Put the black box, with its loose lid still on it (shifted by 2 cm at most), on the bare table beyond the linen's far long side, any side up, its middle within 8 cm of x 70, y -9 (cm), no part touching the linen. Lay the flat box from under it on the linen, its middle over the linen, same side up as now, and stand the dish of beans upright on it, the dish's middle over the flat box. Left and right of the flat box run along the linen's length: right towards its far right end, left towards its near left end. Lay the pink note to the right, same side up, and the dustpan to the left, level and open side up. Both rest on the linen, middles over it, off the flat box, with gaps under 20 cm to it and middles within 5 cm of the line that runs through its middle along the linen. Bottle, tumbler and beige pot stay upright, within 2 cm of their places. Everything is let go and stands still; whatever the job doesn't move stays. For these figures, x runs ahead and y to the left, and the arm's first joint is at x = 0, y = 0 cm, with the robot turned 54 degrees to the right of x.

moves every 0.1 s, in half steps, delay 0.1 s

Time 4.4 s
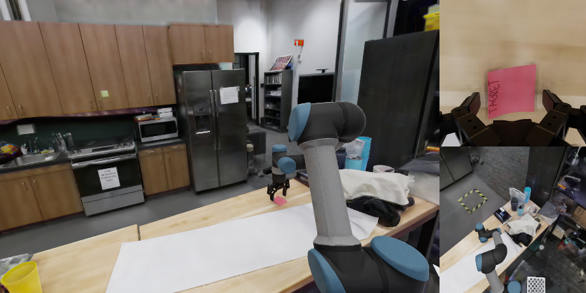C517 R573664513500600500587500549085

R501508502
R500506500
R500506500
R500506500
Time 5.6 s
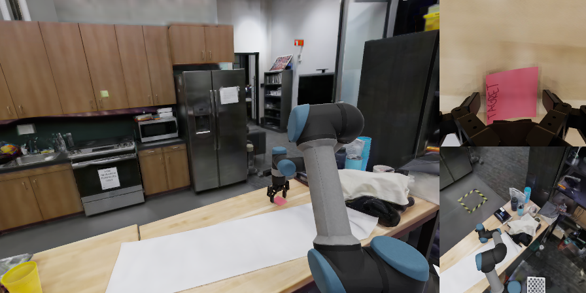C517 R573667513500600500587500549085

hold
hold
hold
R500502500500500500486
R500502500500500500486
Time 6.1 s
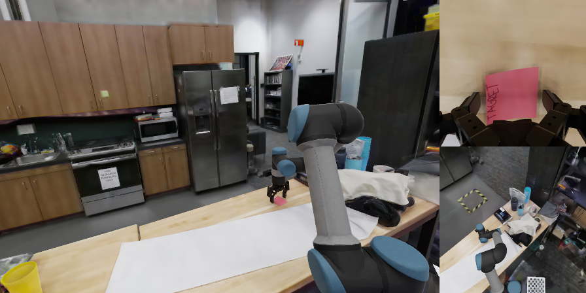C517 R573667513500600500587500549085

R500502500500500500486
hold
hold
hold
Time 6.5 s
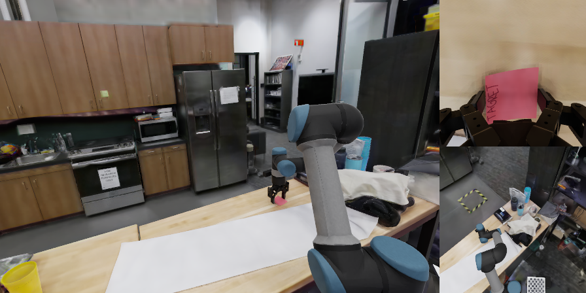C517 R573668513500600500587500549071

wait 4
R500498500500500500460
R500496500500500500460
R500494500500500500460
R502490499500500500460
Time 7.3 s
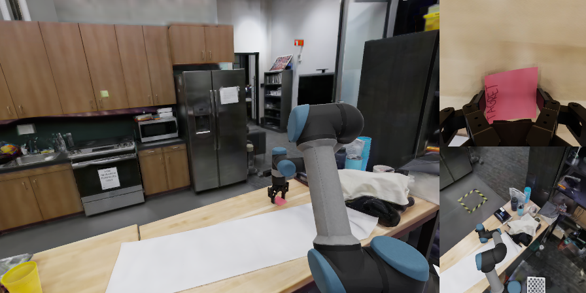C517 R573667513500600500587500549066

R500480500500500500460
R500468500500500500460
R501460502
R502458504
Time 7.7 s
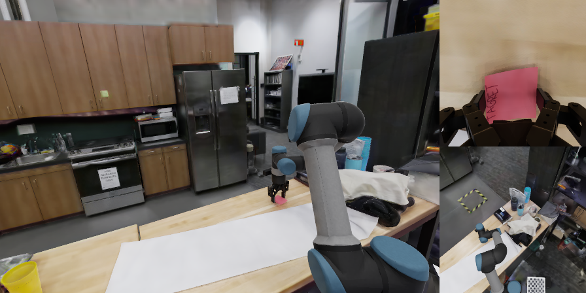C517 R572665512500600499587501549066

R501456506
R501456506
R501456506
R502464504
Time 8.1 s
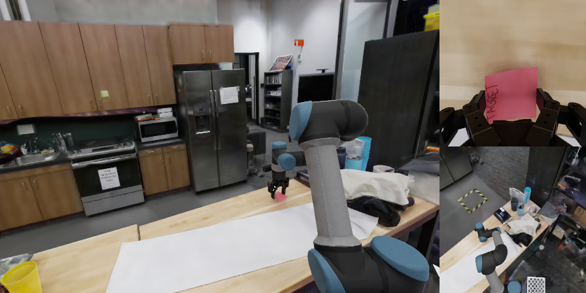C517 R572659512500600499587501549066

R503474505
R501484506
R501488506
R502488504
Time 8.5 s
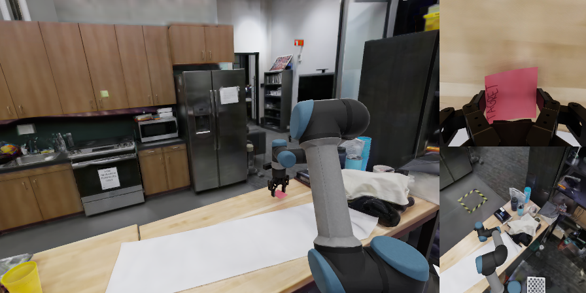C517 R572657512500600499587501549066

R502490504
R502490504
R502494504
R501496502
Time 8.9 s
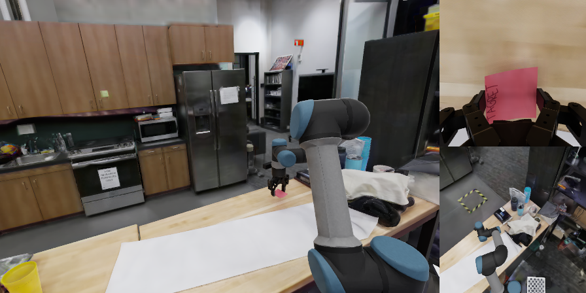C517 R572656513500600499587500549066

hold
R504496489500502500490
R513492458500506500490
R524490413500512500490
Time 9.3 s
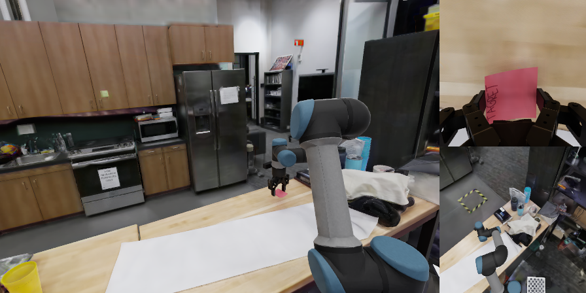C517 R573655512500600499587500549066

R534490368500518500490
R536494336500522500490
R534500317500524500490
R527506316502524499490
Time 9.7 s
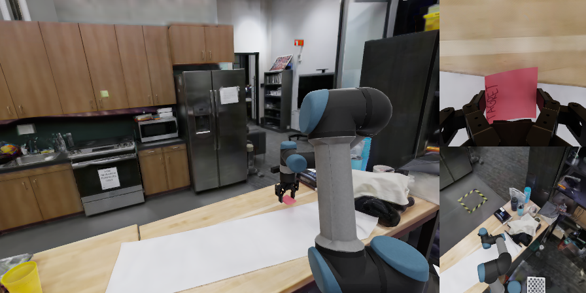C517 R578654488500600499592500539066

R521514328500522500490
R514516360500518500490
R507514410500512500490
R502508459
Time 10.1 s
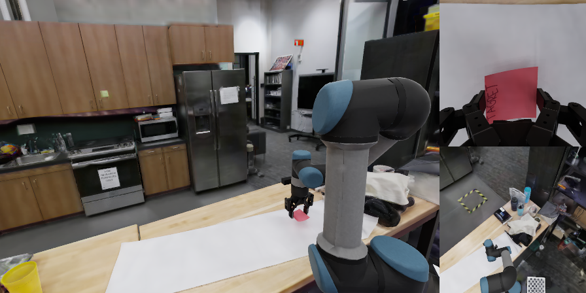C517 R582655459500600500596500527066

R501504488
hold
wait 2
R499514498
R500526500
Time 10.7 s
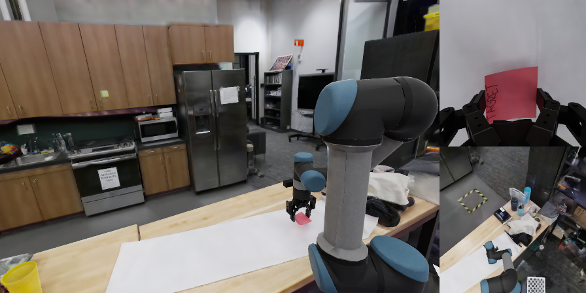C517 R582656456500600500597500525066

R500536500
R499536498
R499530498
R499522498
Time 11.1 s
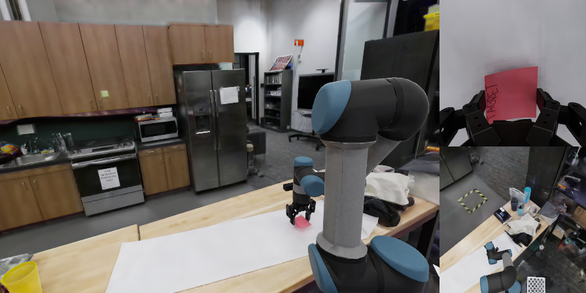C517 R582661456500600500597500525066

R499516498
R498514496
R498514496
R499510498
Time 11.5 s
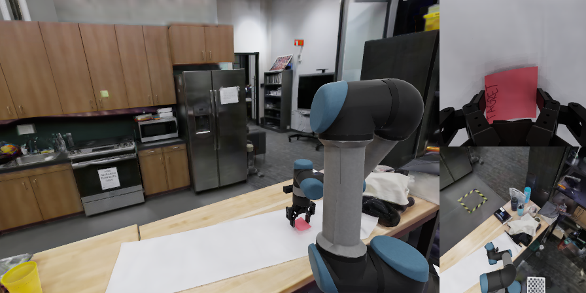C517 R582664456500600500597500525066

R499506498
R499504498498500501519
R499504498498500501519
R499502498498498501519
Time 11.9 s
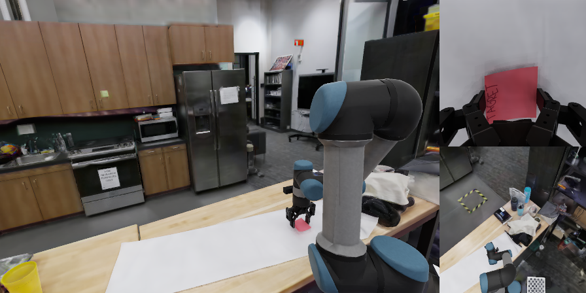C517 R582665456500600500597500525069

R500502500500498500514
hold
hold
hold
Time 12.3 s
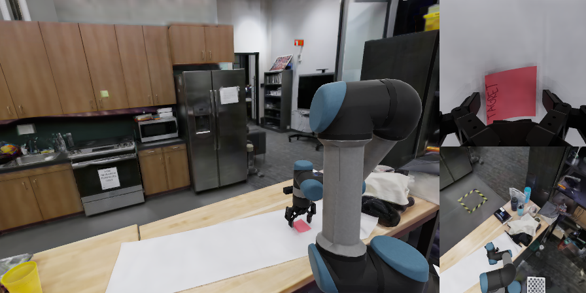C517 R582665456500600500597500526085

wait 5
R500488500
R500476500
R500466500
R499464503
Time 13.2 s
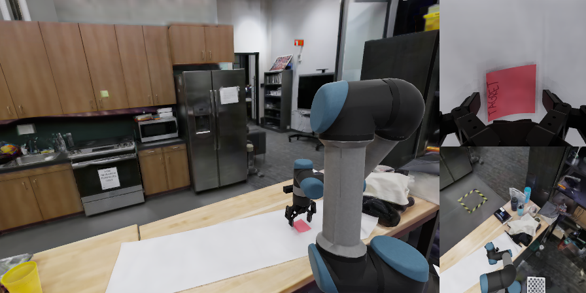C517 R582663455500600500597500526085

R499464503
R499464503
R500464500
R501462502
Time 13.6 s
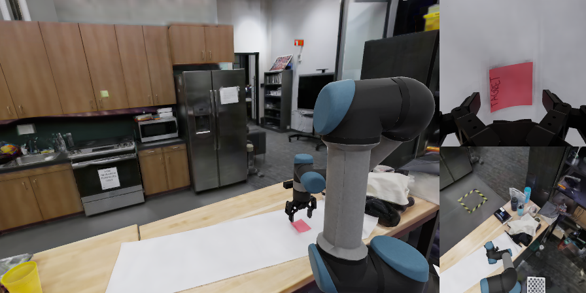C517 R582657455500600499597500526085

R499474503
R499486503
hold
hold
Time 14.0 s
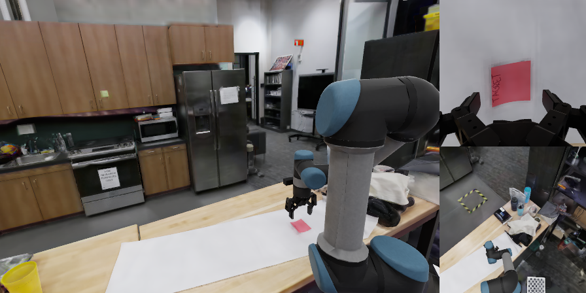C517 R582653456500600500597500526085

R500496504
R505494515502496499500
R510490531502490499500
R517486549502482499500
R523484567501478497500
R529482579501472497500
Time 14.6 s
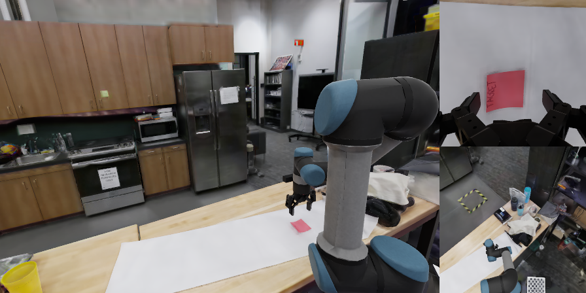C517 R584651462500600501594499533085

R535480592500468496500
R542476602501464497500
R548476612500460496500
R555478618500456496500
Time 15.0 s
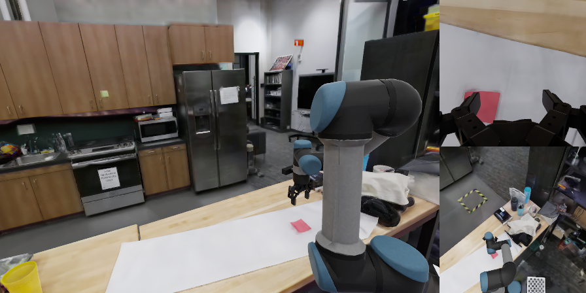C517 R591647479502600502586497552085

R559480622499454494500
R565480626499452494500
R568482627499450494500
R573484627499448494500
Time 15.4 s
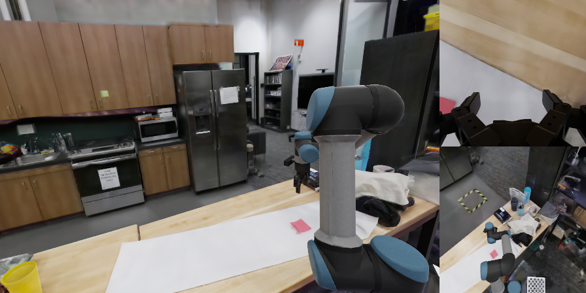C517 R601643501505600503567494574085

R578488624499448494500
R581490621498446492500
R583494617497446493500
R584498610496448491500
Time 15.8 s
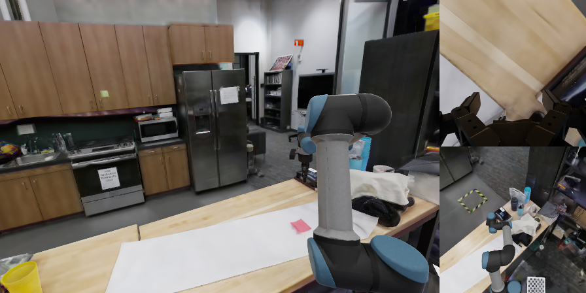C517 R615640524508600505538492592085

R585502603497450493500
R584502595496450491500
R580504588495452494500
R579506580494456492500
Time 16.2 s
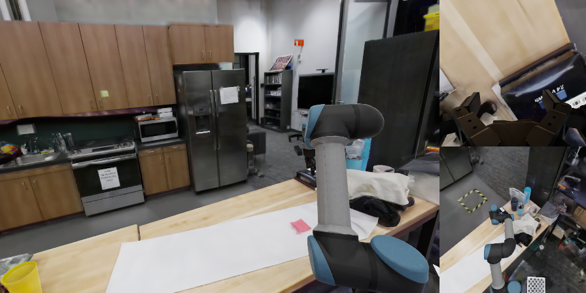C517 R630640543511599506506493600085

R573510569495458494500
R569510560495462494500
R563510552495464494500
R557510544495470494500
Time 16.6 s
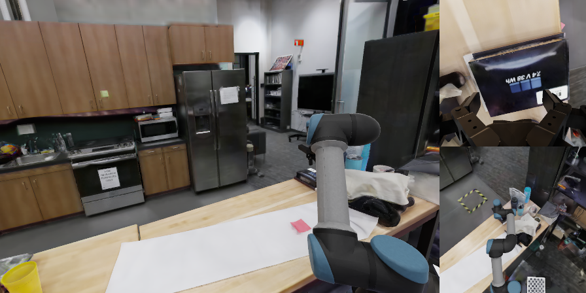C517 R642641556514599506480497598085

R548510535496474495500
R539510526496480497500
R529510519499484498500
R519508511499490498500
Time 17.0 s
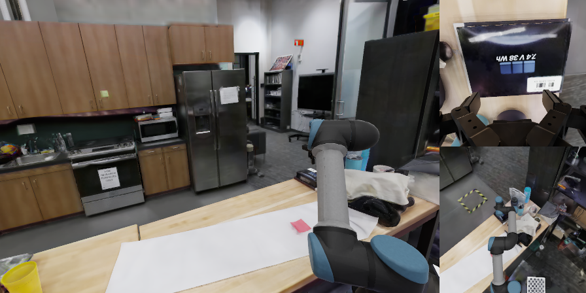C517 R650642562515599507464499593085

R509506505
R504504500
R504504498
R502504499
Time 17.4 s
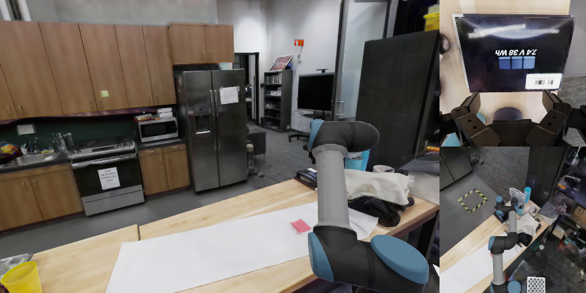C517 R652642563516598507462500592085

hold
hold
hold
hold
R509506505500500500485
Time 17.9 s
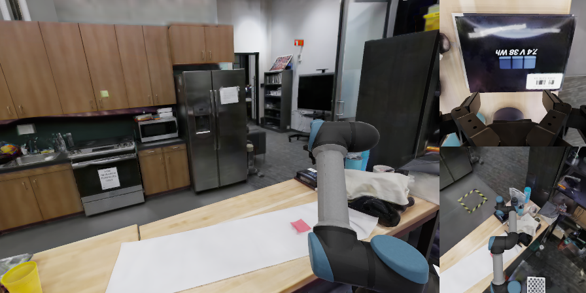C517 R652642563516599507462500592085

R519512511500502500485
R525516515500502500486
R525516515
R524514513
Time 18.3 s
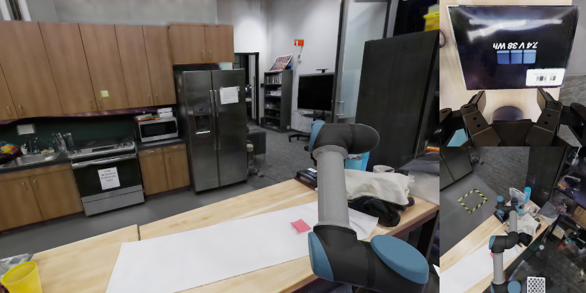C517 R655644565516598507462500593070

R524514513500502500485
R525514515500502500485
R525516515500502500485
R528516516
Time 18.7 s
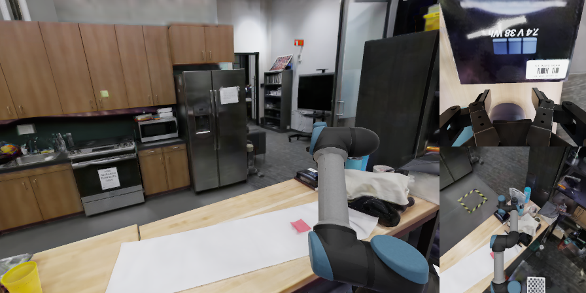C517 R659647567516598506463500593056

R524514513
R519518511
R514524506
R513530505
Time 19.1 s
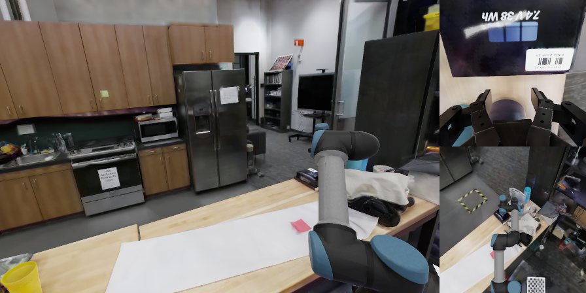C517 R663651570516598506463500593055

R511522504
R506522504
R502524504
R501532502
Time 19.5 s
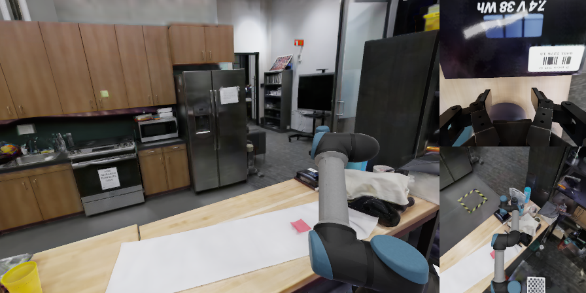C517 R665655570516598506463500593055

R500534500
R500534500
R500534500
R499528498
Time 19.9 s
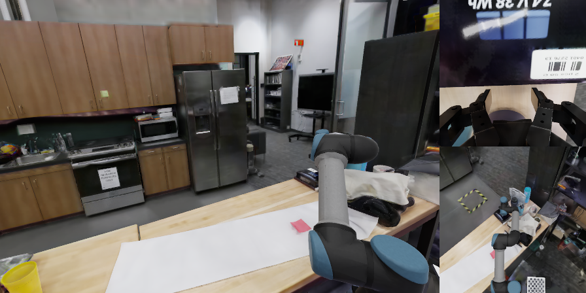C517 R665661570516598506463500593055

R499522498
R496512497
R494508496
R483502488499506503500
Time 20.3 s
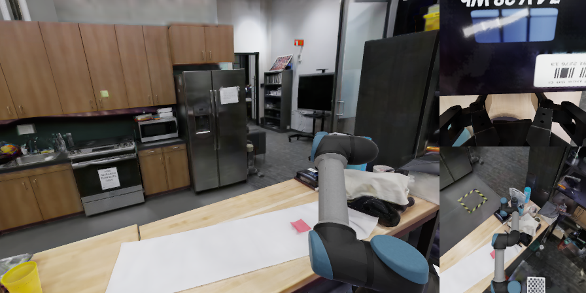C517 R665664570516598506463500593055

R475498485499512507500
R469492482498516510500
R477492489499510507500
R476492487498510505500
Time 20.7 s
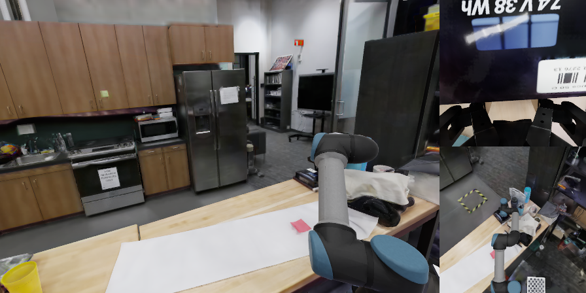C517 R661665567513599504470500595055

R473492486498510505500
R466492481498514510500
R474492488499510507500
R472492489499508507500
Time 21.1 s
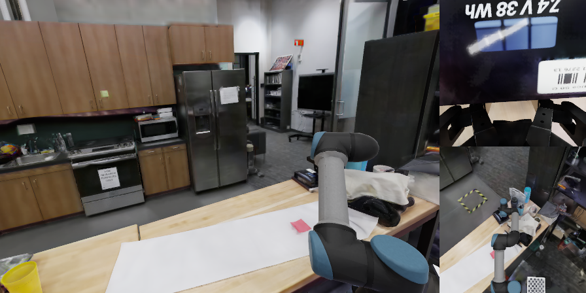C517 R658665564509600502477501597055

R471492490499508507500
R461492488500510509500
R459490489501512511500
R459490489499510512500
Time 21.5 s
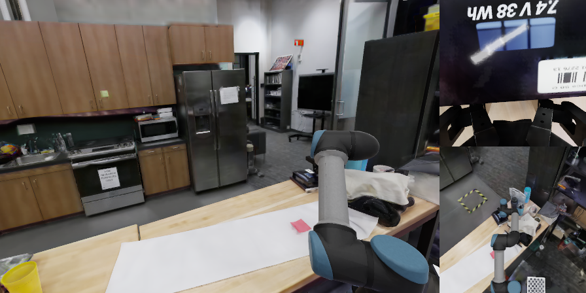C517 R654665562504600500483500598055

R466492490500508509500
R468492493500506504500
R464490495
R458490496500504500500
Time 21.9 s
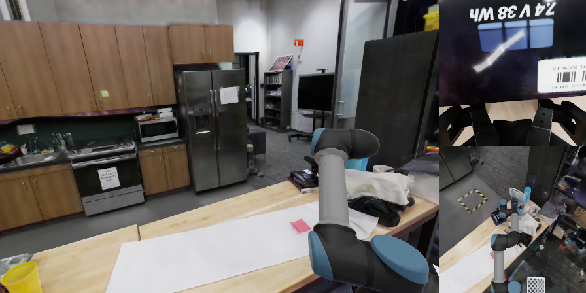C517 R649665560500600500488500599055

R457490494500504500500
R459490493500506500500
R464490495
R463492498
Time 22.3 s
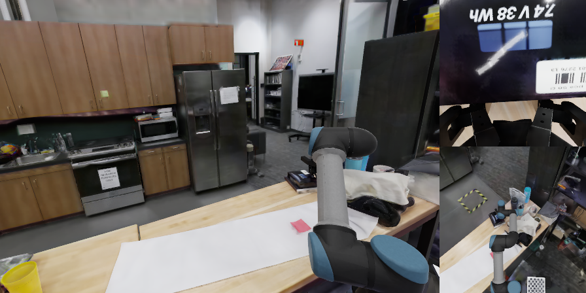C517 R643665559500600499491501600055

R462492500
R458490500
R458490500
R457490499
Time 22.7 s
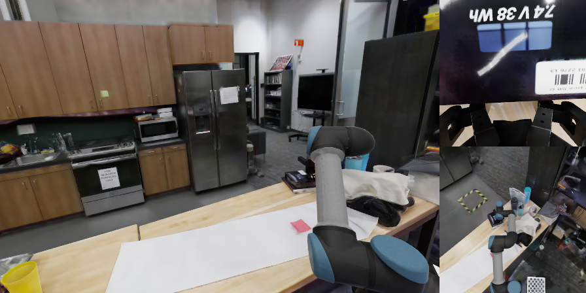C517 R638665559500600499491501600055

R464492500503498501500
R462490500503496501500
R461490503503492501500
R456490501500492500500
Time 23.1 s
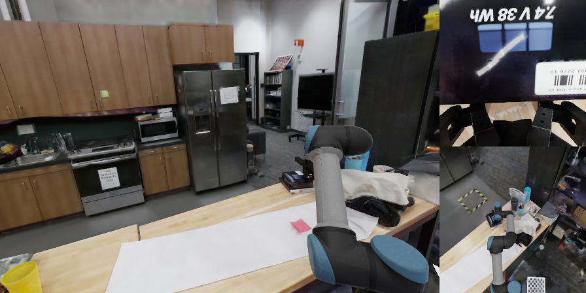C517 R633665558500600499490501600055

R459492502500492500500
R458492500500492500500
R461492503503492501500
R463492502503492501500
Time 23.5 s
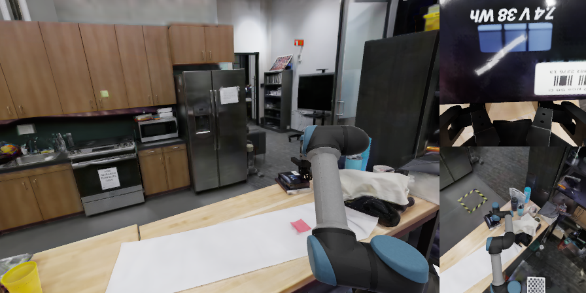C517 R627665558500600499486501599055

R466492503501490502500
R466492503500490500500
R468492502500490500500
R470494503500492500500
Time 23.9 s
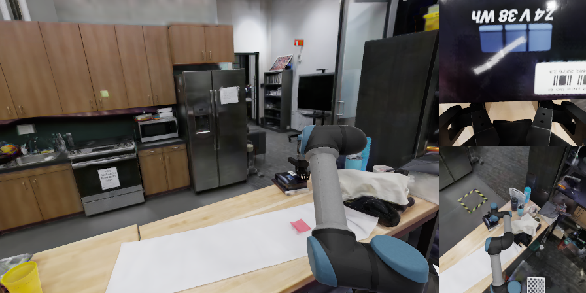C517 R622665559500600499481501598055

R472494502501492502500
R474496501501492502500
R476498501501492502500
R478496500500494500500
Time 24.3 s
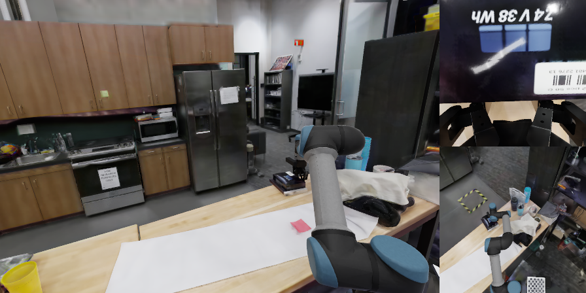C517 R619665559500600499476500597055

R479496502500494500500
R480494501
R486494502
R492492502
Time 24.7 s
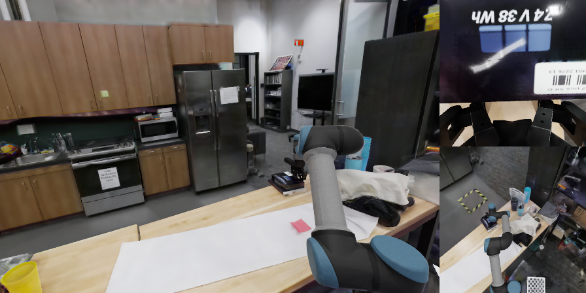C517 R617665559500600499474501596055

R496480502
R498470501
R498470501
R497478504
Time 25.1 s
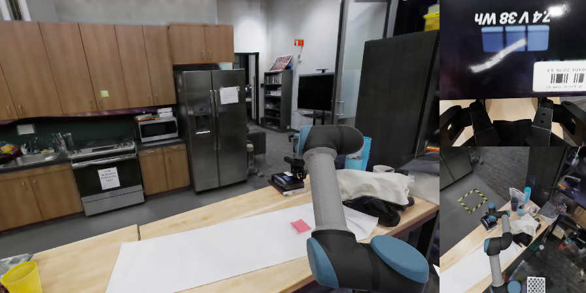C517 R617663559500600499473501596055

R497486504
R499488503
R499490503
R498490501
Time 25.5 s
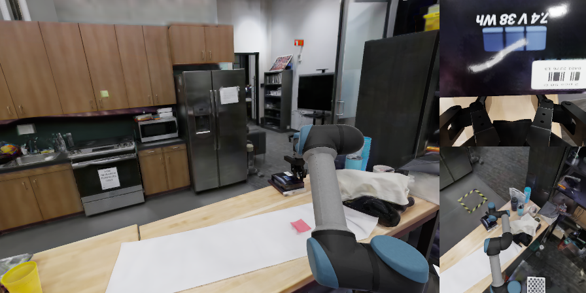C517 R617661559500600499473501596055

R498492501
R498496501
hold
hold
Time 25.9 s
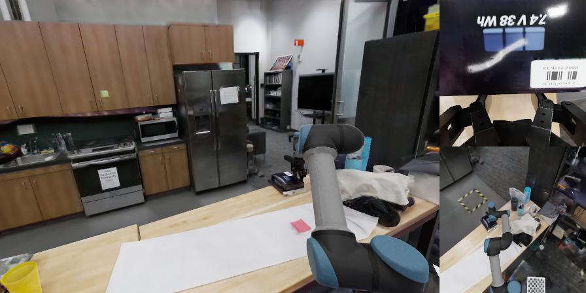C517 R617661560500600499473501596055

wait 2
R487500500500494500500
R475500499500490500500
R466500499500486500500
R466500499500486500500
R470500499500488500500
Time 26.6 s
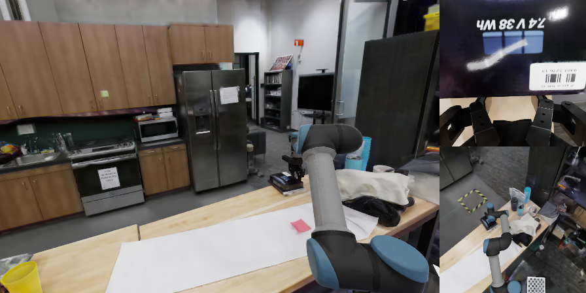C517 R613660560500600500468500595055

R471500494500488500500
R468502493500488500500
R465502492500486500500
R463502493500486500500
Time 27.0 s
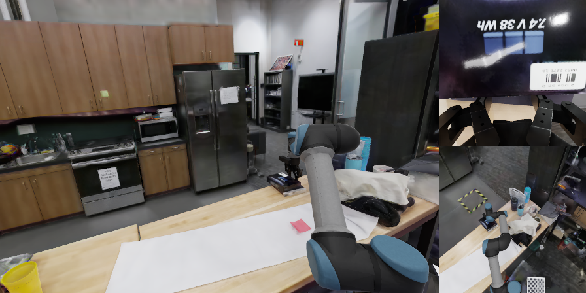C517 R607660559500600500460500592055

R475502494500490500500
R474502493500492500500
R473502491498492501500
R465502488498490501500
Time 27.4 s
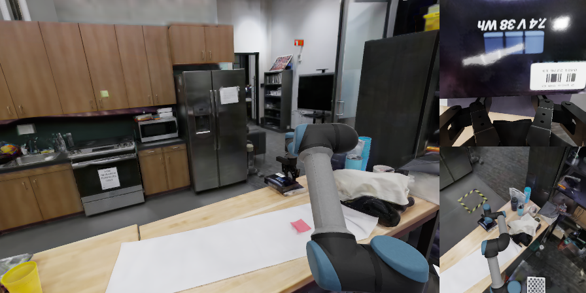C517 R603660558500600500455500589055

R465502488498488501500
R475502490500492500500
R475502490500492500500
R474502488500494500500
